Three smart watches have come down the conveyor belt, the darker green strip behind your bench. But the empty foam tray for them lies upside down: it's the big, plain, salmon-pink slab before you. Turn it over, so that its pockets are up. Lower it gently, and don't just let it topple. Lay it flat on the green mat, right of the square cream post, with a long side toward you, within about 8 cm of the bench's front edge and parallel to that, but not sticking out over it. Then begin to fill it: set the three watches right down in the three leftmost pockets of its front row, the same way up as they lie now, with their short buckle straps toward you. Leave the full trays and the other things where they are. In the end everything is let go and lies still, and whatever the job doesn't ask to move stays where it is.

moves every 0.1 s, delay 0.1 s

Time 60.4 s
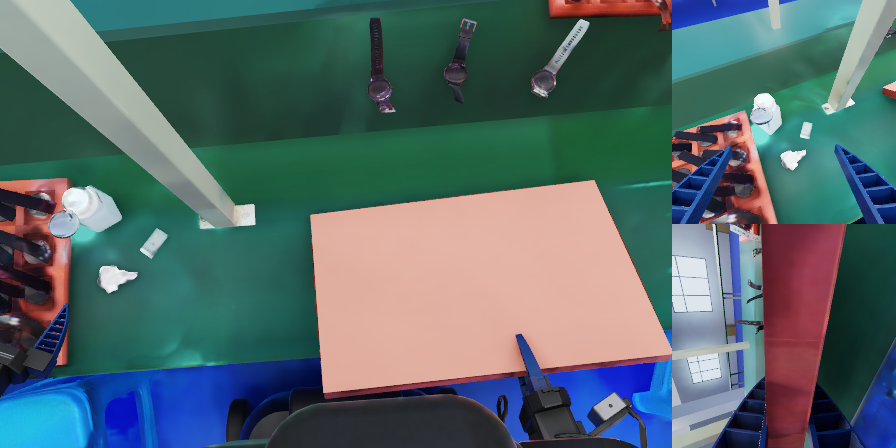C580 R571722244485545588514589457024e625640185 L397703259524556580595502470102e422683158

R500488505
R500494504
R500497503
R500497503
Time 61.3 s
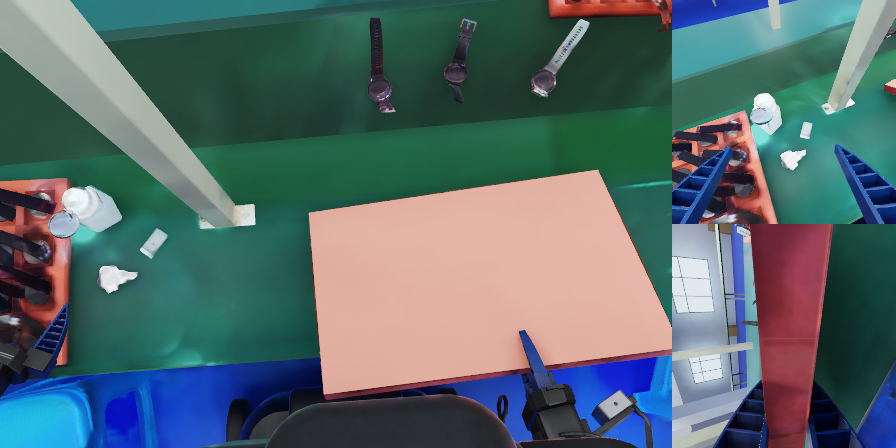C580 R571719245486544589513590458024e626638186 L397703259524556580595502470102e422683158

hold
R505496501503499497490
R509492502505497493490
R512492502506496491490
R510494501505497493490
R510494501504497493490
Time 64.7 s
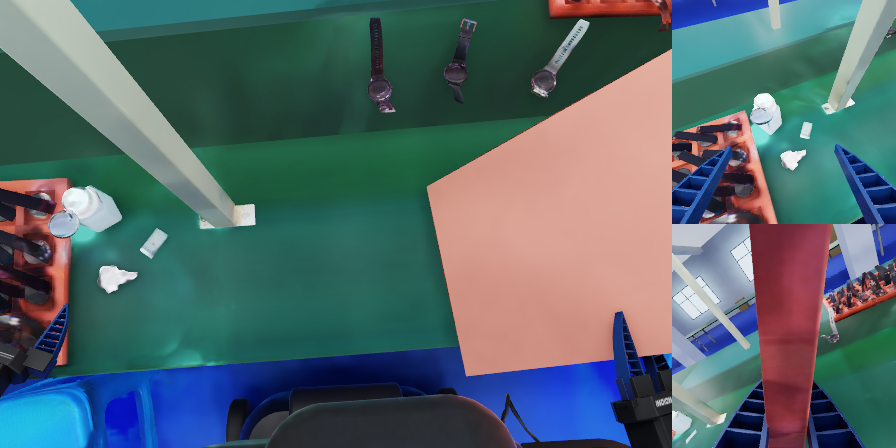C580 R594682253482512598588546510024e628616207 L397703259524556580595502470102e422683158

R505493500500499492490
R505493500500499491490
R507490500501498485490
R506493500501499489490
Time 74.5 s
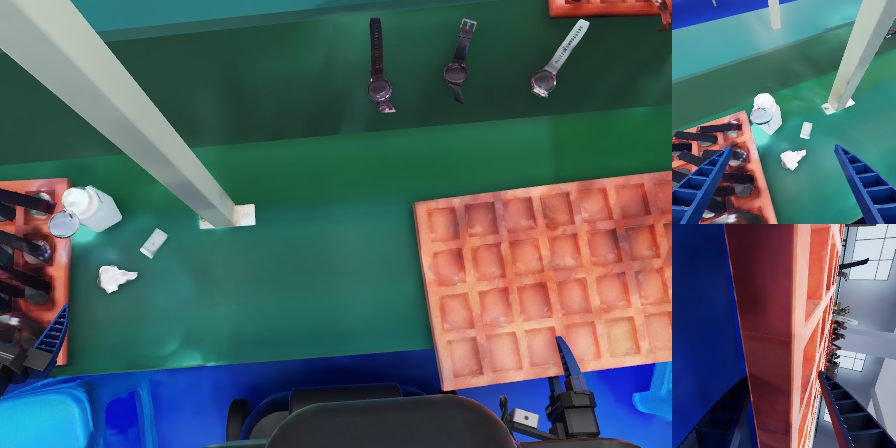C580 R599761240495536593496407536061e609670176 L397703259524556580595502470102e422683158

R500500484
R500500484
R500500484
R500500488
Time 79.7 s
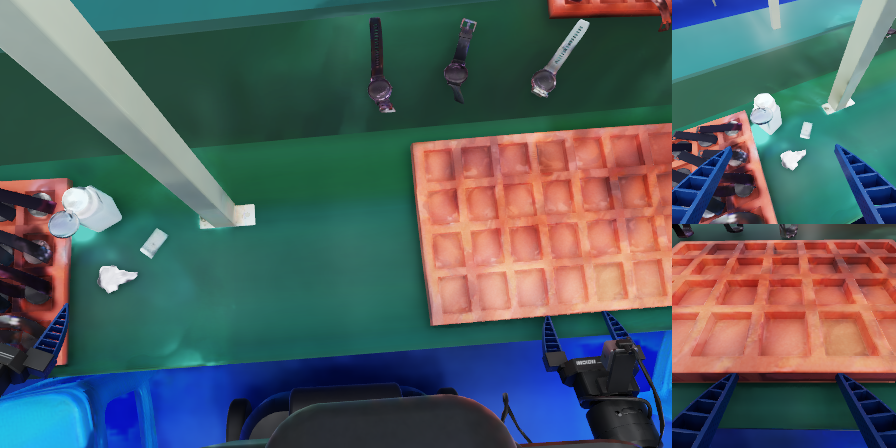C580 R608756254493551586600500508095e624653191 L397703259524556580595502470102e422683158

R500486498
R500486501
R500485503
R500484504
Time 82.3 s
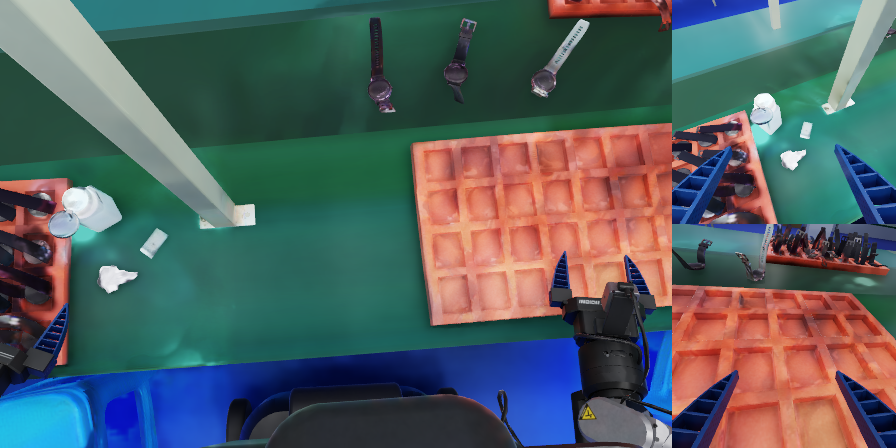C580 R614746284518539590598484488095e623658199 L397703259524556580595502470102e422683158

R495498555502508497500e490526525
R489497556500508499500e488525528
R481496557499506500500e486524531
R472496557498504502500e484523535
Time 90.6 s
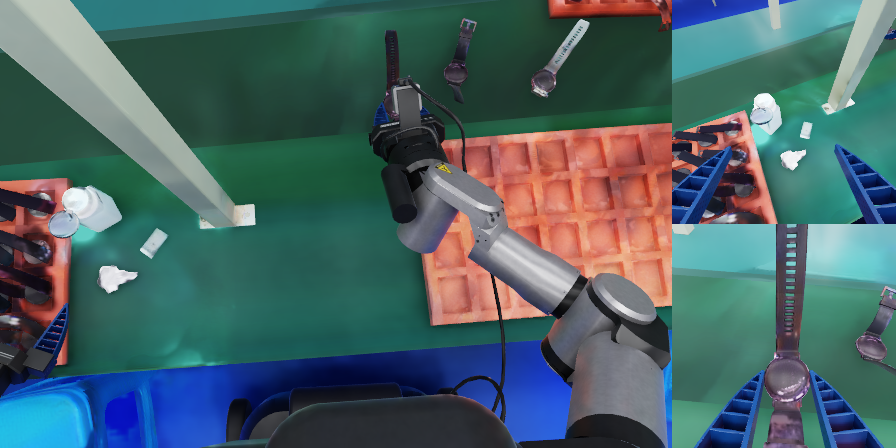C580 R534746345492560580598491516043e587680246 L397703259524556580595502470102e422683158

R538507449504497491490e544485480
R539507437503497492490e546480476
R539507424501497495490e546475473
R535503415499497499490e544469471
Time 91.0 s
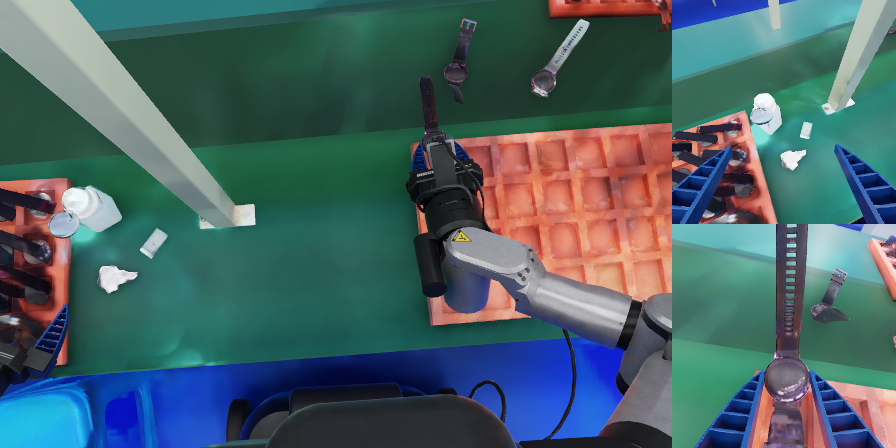C580 R551746322495554584597481518043e605672238 L397703259524556580595502470102e422683158

R534500410496499502490e540465471
R530493411494501506490e534463472
R526487416494504508490e528462474
R523483427494506508490e522465478
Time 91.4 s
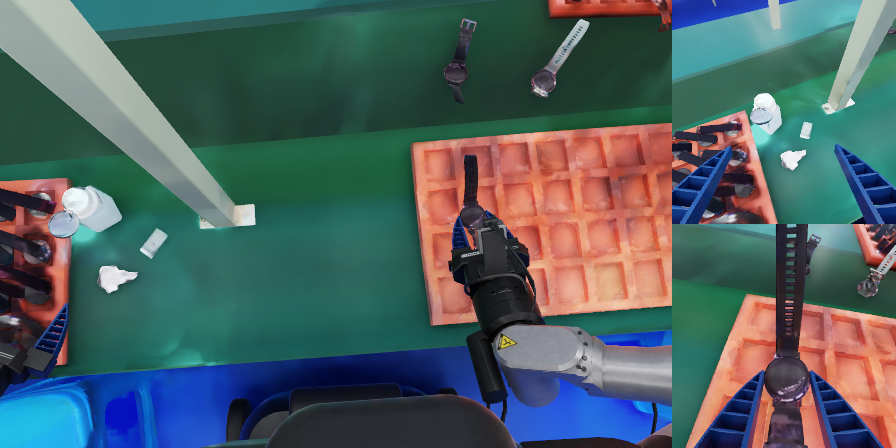C580 R565743288493558581598490516043e620658228 L397703259524556580595502470102e422683158

R517482440493506508490e516468482
R513484457495506506490e511475487
R508490475497504503490e505486493
R503497489e502494497
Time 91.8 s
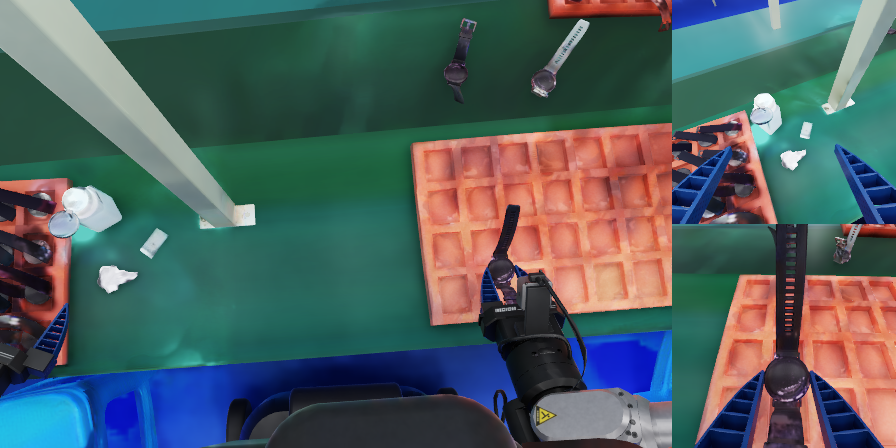C580 R571736270494563577600500508043e625648222 L397703259524556580595502470102e422683158

R501499498
hold
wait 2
R500505498
R500511496
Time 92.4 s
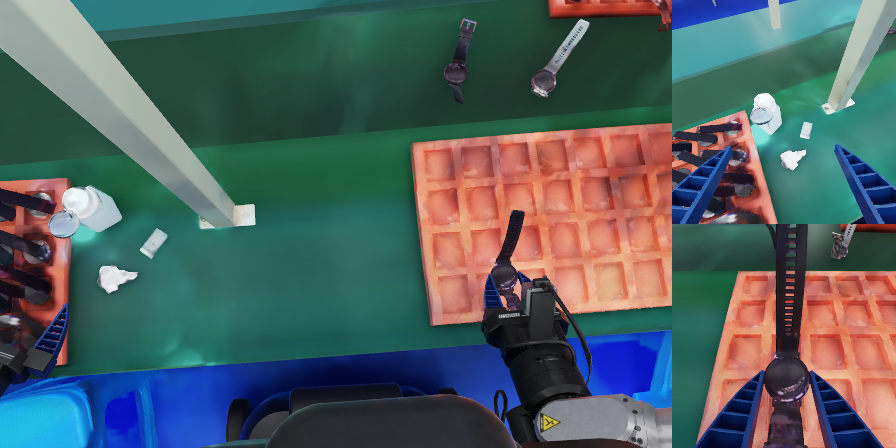C580 R571736269494563577600500508043e625648222 L397703259524556580595502470102e422683158

R501515494
R501516494
R501515494
R501514494
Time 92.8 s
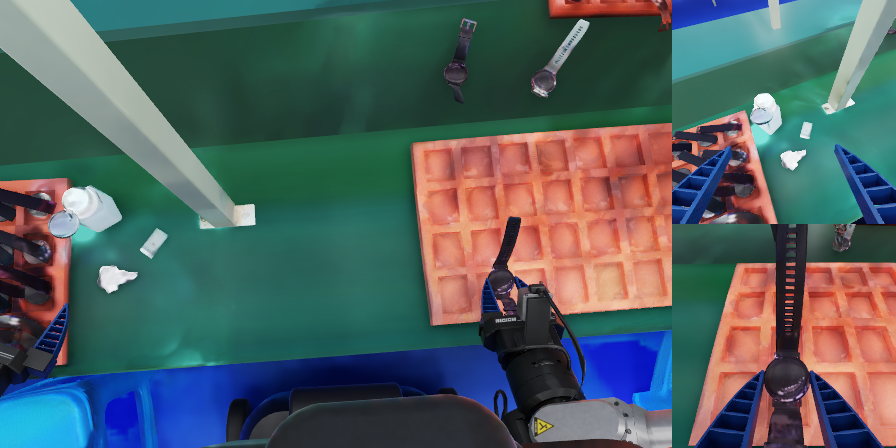C580 R572742267494563577600500508043e624652221 L397703259524556580595502470102e422683158

R501514494
R501515494
R500516494
R500515494
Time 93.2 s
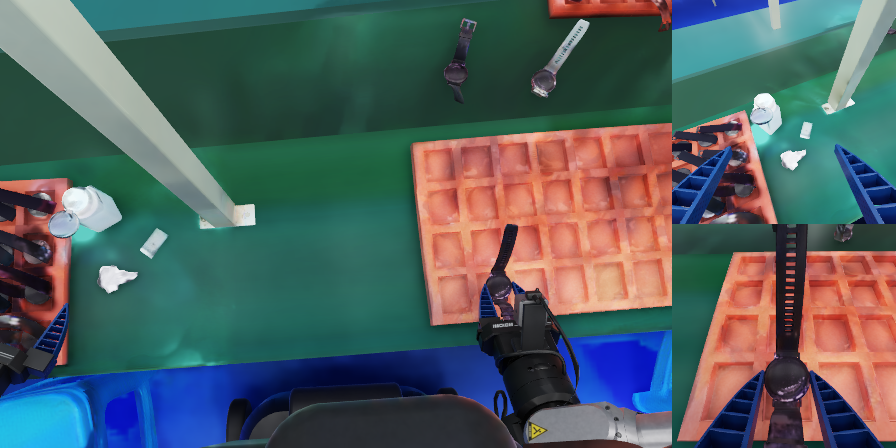C580 R572748265494563577600500508044e623656220 L397703259524556580595502470102e422683158

R500513496
R500513498e498508494
R500511499e498506494
R501508500
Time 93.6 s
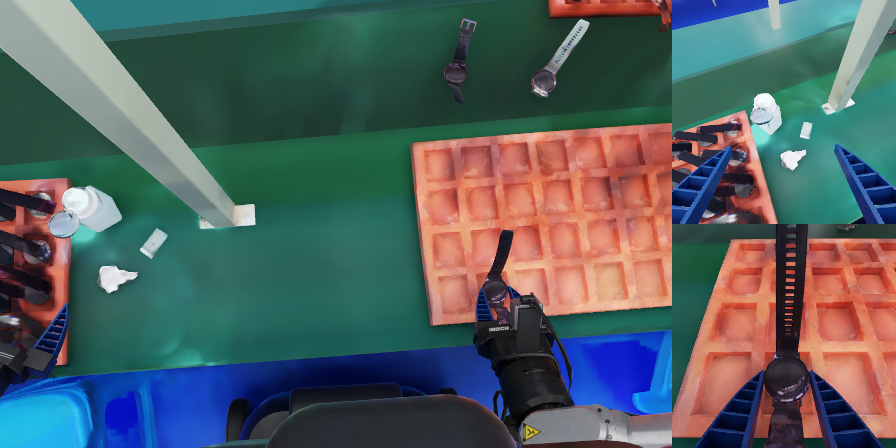C580 R572752264494563577600500508044e622659219 L397703259524556580595502470102e422683158

R500505500500500500514
R499502500500500500512
R500501500500499500510
hold
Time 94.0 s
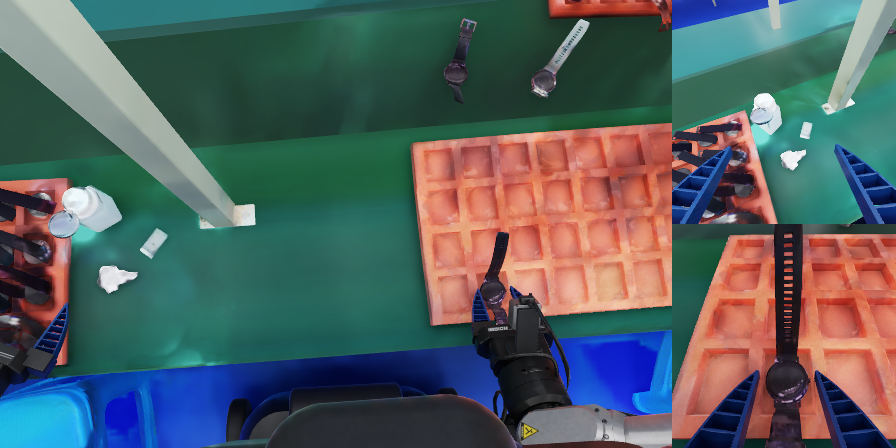C580 R572753264493563577600500508054e622660218 L397703259524556580595502470102e422683158

hold
hold
R500494499
R500488500
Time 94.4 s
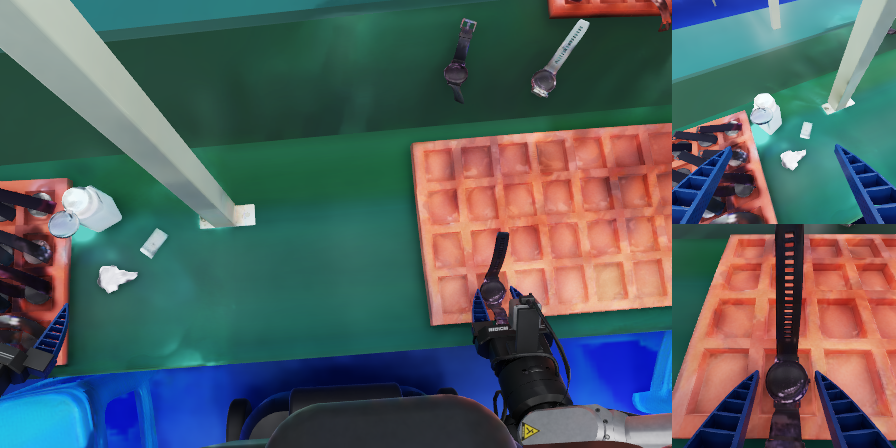C580 R572753264494563577600500509054e622659218 L397703259524556580595502470102e422683158

R500491500
R500493504500501500508
R499491507500501500508
R499488511
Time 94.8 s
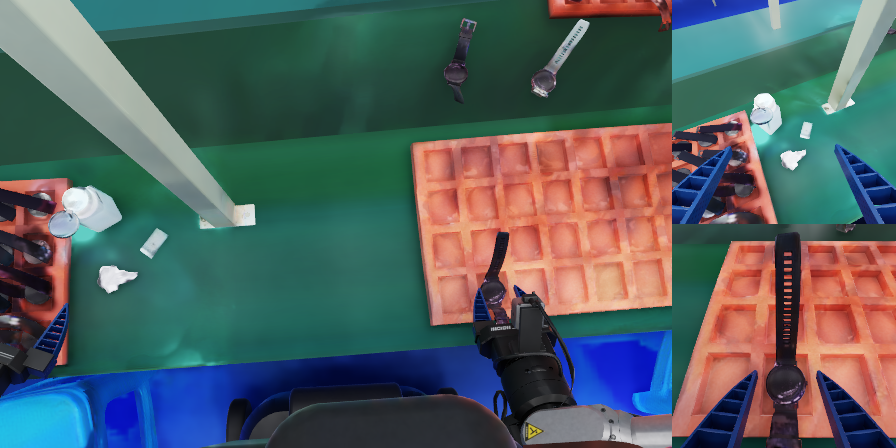C580 R572749265494563577600500508061e623657219 L397703259524556580595502470102e422683158

R500488511
R499488511
R498488511
R498490509
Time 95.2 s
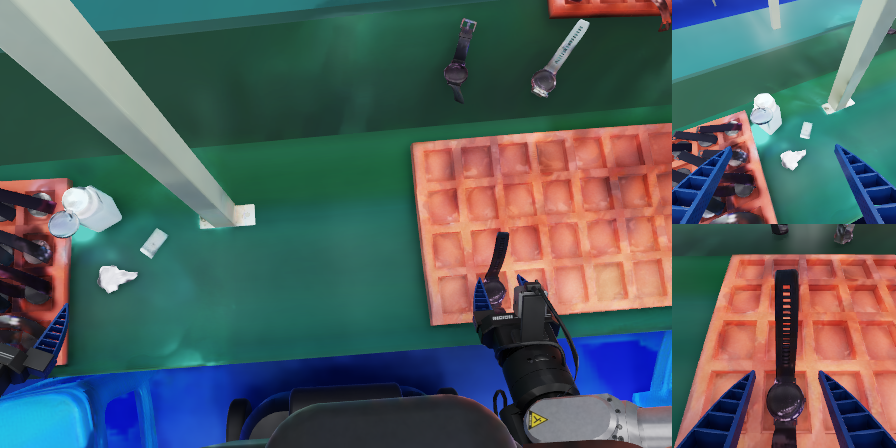C580 R572745270494563577600499508062e624653221 L397703259524556580595502470102e422683158

R499490509500499501507
R499489510500499501507
R500487511
R498488510
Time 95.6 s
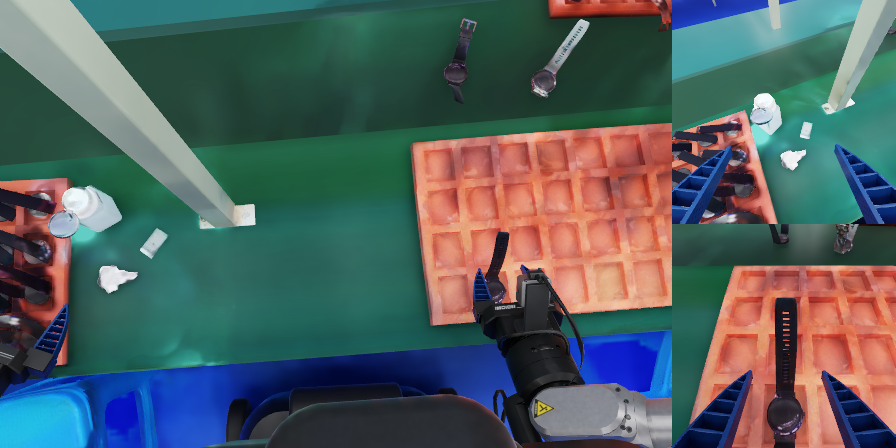C580 R572741273493563577600500508068e625650222 L397703259524556580595502470102e422683158

R498488511
R498488511
R499489509
R499489509500500500508
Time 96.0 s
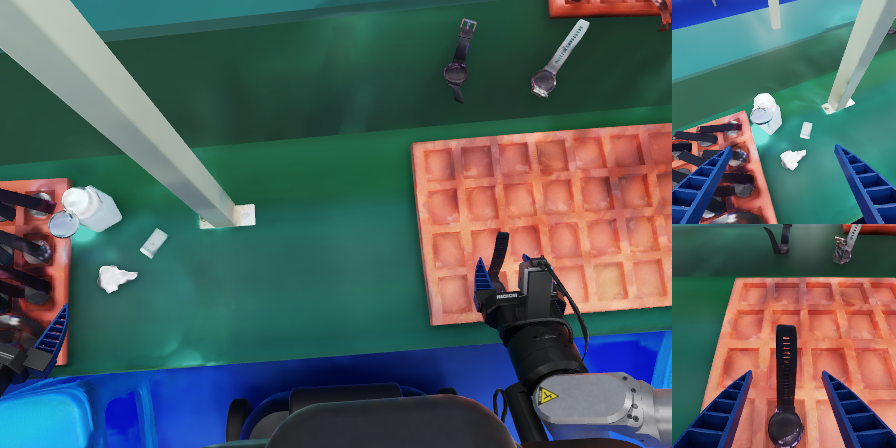C580 R571736277493563577600500508068e625646224 L397703259524556580595502470102e422683158

R499489510500500500508
R498487511
R498488511
R498488511
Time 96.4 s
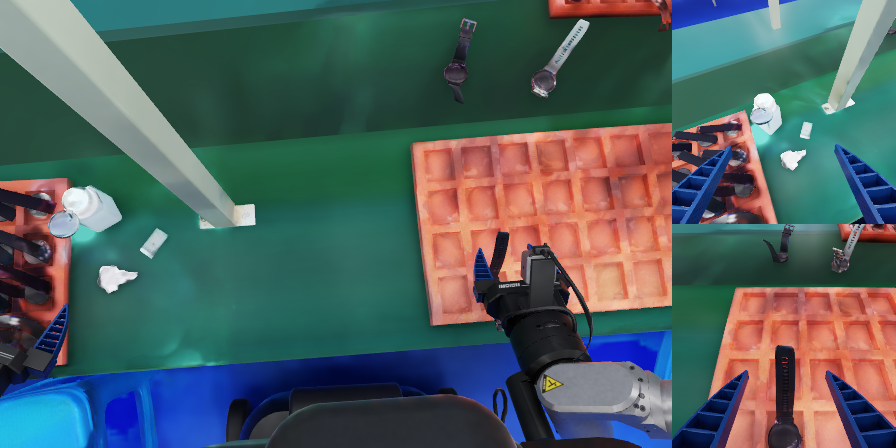C580 R571732281494564577600500508075e626643225 L397703259524556580595502470102e422683158

R498487511
R499489509
R498494505
R499498502
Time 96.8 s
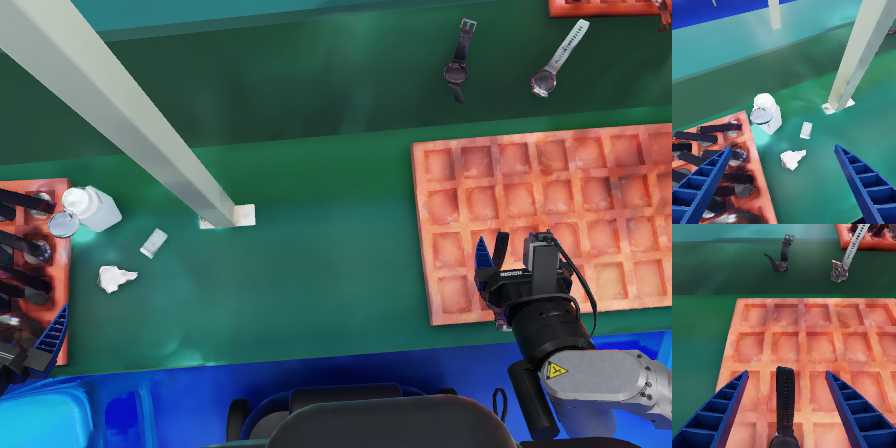C580 R571729284494563577600500508075e626640226 L397703259524556580595502470102e422683158

hold
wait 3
R500500504500500499500e499502501
R504503515502500497500e498506504
R508506531504501495500e496513507
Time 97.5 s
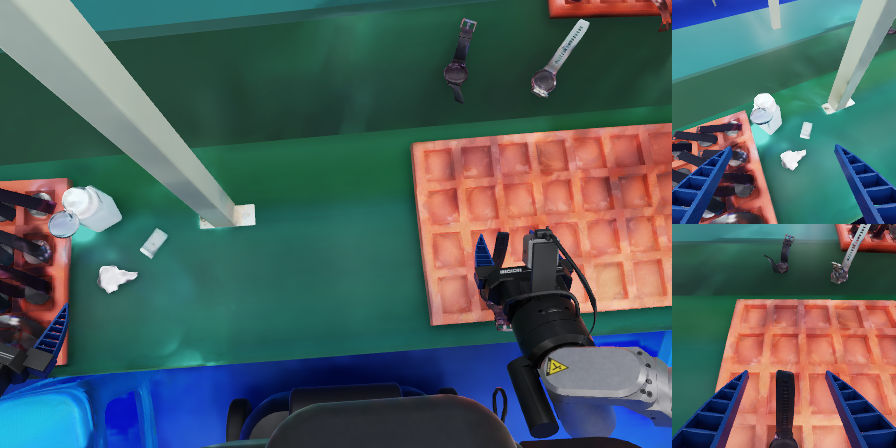C580 R571729286495563578600498508075e625641227 L397703259524556580595502470102e422683158

R514508547505502493500e494518511
R517505561506503492500e491521514
R522501570506506492500e488524516
R524496575506509494500e486526517
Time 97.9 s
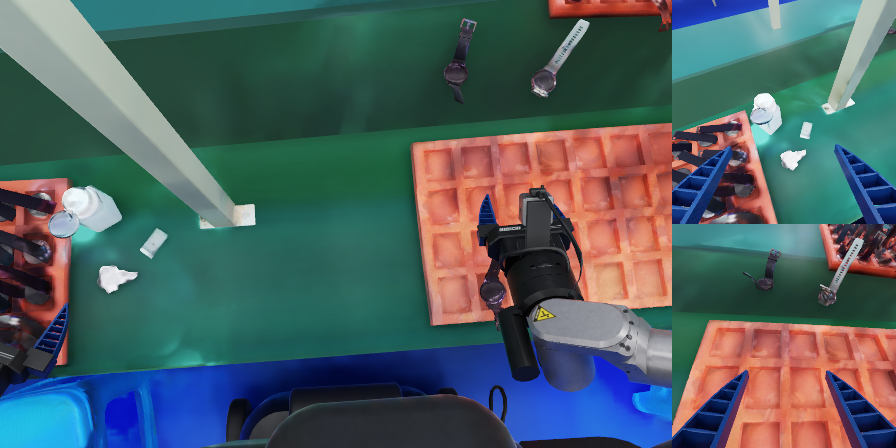C580 R576732305503558581599488505075e622648231 L397703259524556580595502470102e422683158

R526493574505512497500e483527518
R529492569504514500500e481526518
R529492562502516503500e480524518
R529495551500516506500e479522517
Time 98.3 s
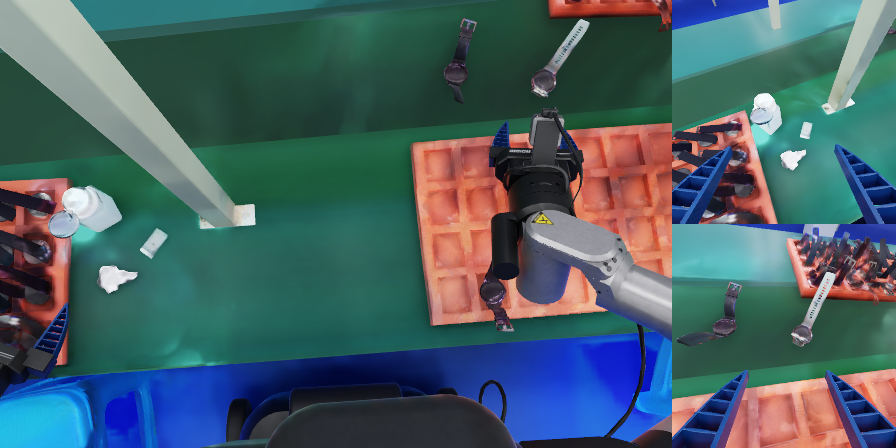C580 R588730337522555581598485484075e614659239 L397703259524556580595502470102e422683158

R524499541499515509500e480519514
R522504529498514510500e482517512
R515505521498511510500e484513509
R511506513498508508500e488509507
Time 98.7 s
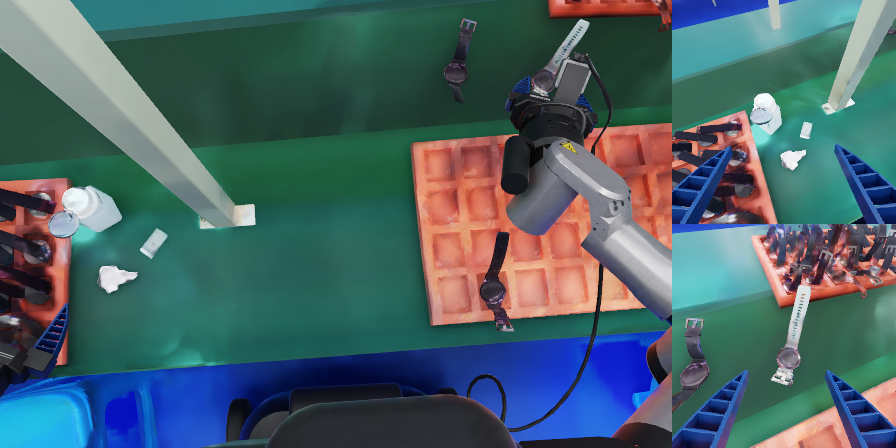C580 R595731351528561574594497467075e607666243 L397703259524556580595502470102e422683158

R506504507499505505500e493505504
R503503502e497503502
hold
hold
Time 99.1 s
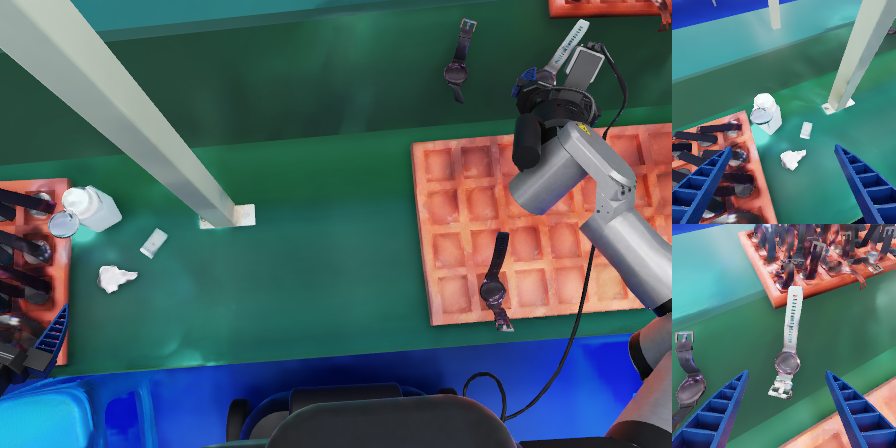C580 R597732353529563572593500463075e605667244 L397703259524556580595502470102e422683158

hold
hold
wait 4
R501505502
R502510505
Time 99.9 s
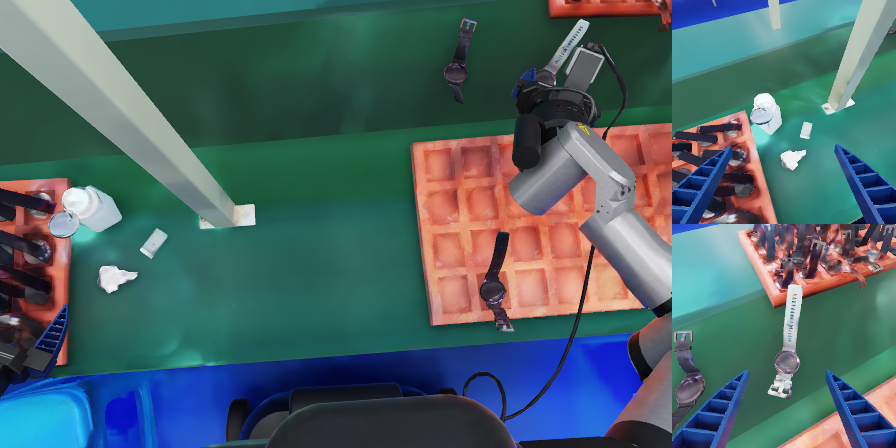C580 R597733353529563572593501463075e604668245 L397703259524556580595502470102e422683158

R503513506
R503513505
R503513505501500499500
R502511505
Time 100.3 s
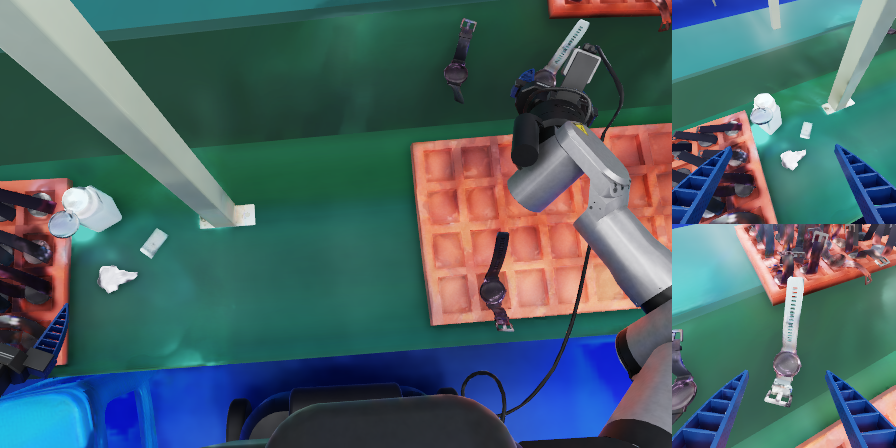C580 R598738355529562573593500463075e601670246 L397703259524556580595502470102e422683158

R501512504500500500496
R502511505
R503513505
R503513506
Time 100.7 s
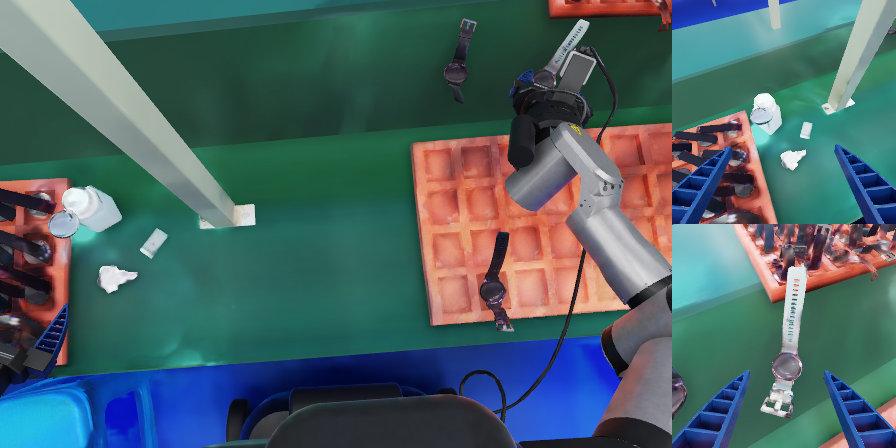C580 R599743357529562573593501463072e598672247 L397703259524556580595502470102e422683158

R503513505501500499500
R502510505
R502512504
R502511506
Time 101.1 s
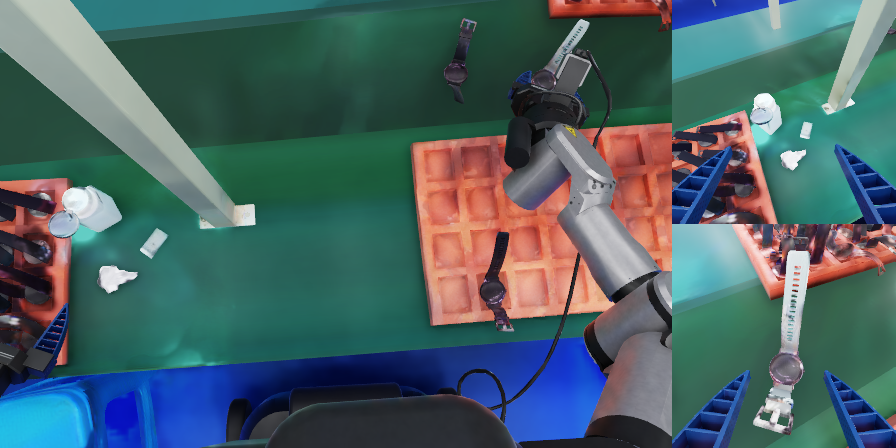C580 R600748359529561574593500463072e593674249 L397703259524556580595502470102e422683158

R503513505
R503513505
R503513505501500499500
R502510505
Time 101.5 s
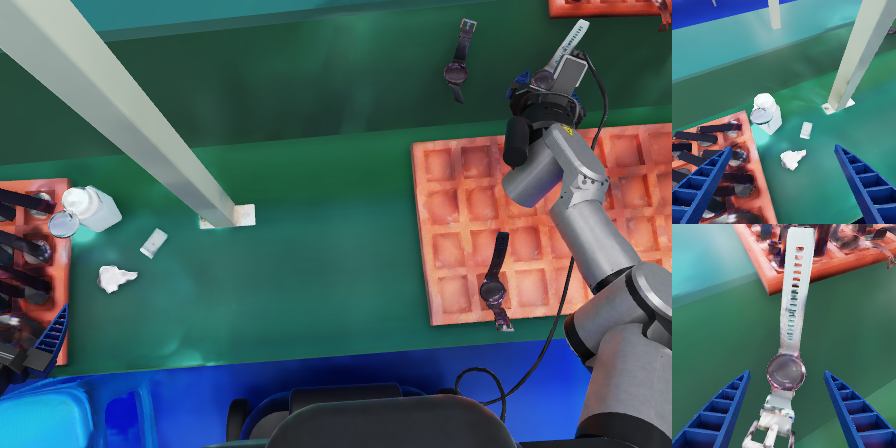C580 R601754361529560574593500463072e588675252 L397703259524556580595502470102e422683158

R501509503500500500495
R502507504500500500495
R502507503500501500495
R501507503
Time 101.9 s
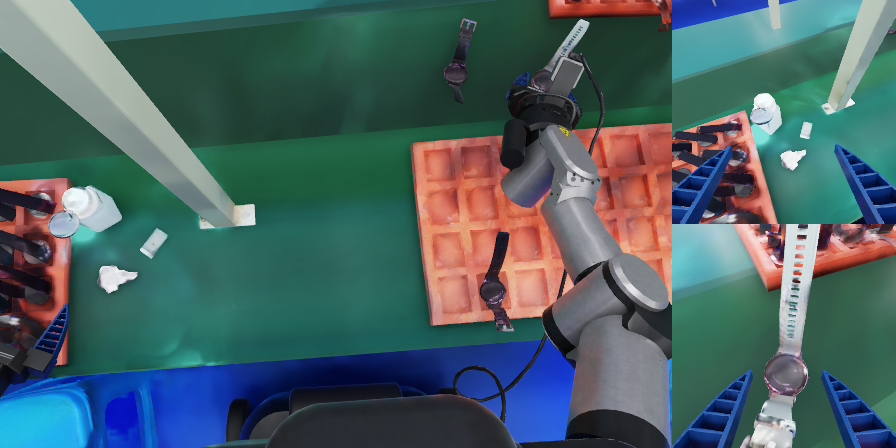C580 R602757363530560574593500463067e582675255 L397703259524556580595502470102e422683158

R500504503500500500460
R500500501500500499460
R501499501500500499460
R500499501500500500460
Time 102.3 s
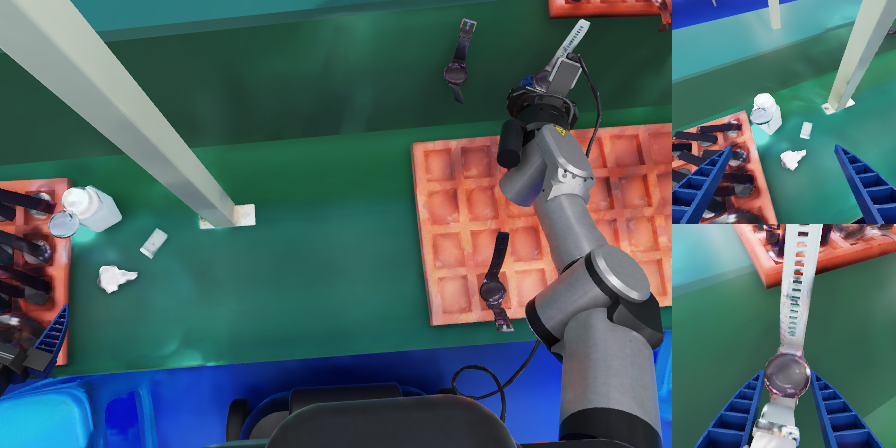C580 R602759363530560574593500463044e578675256 L397703259524556580595502470102e422683158

R500499501500500500460
R499499501500500500460
R500493499
R500488497
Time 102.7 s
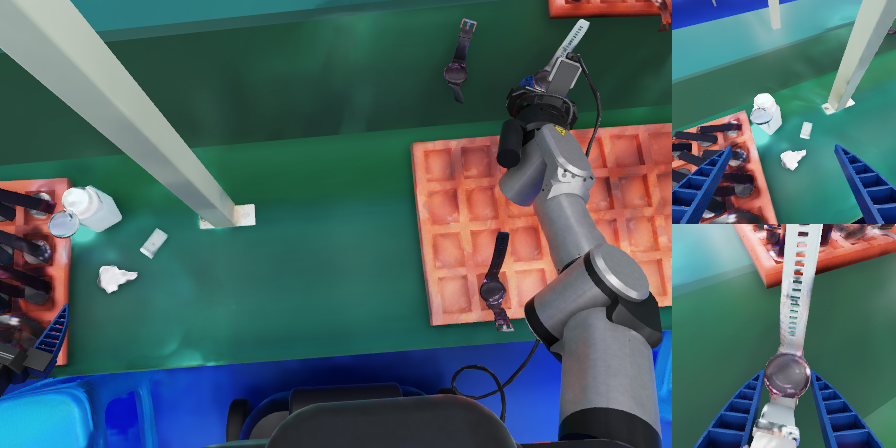C580 R602758363530561574593500462044e580675256 L397703259524556580595502470102e422683158

R500487496
R500488496
R500486497
R501485496
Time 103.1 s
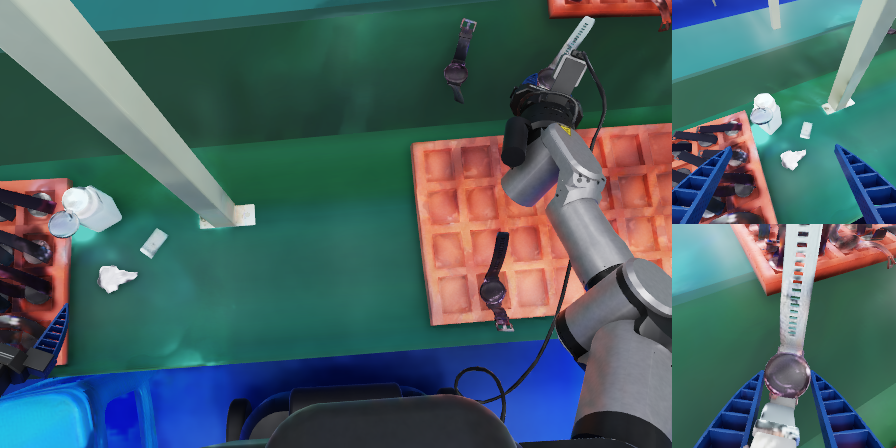C580 R602752361530560574593499462044e588675252 L397703259524556580595502470102e422683158

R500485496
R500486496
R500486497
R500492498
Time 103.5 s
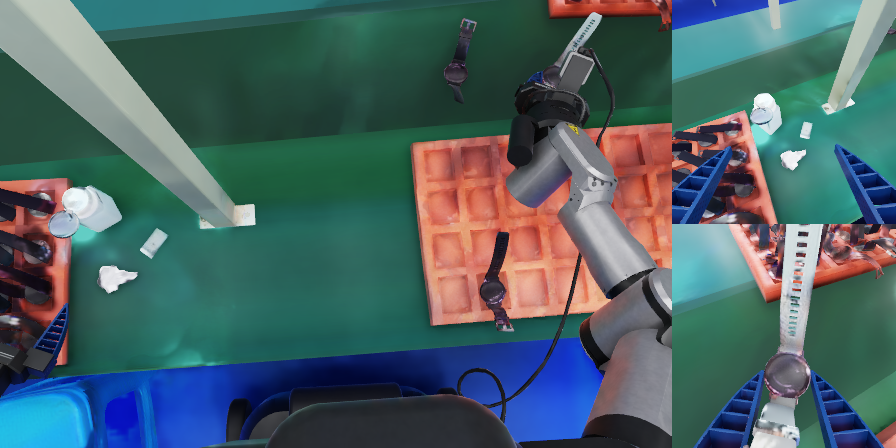C580 R602747360530560574593500463042e594673249 L397703259524556580595502470102e422683158

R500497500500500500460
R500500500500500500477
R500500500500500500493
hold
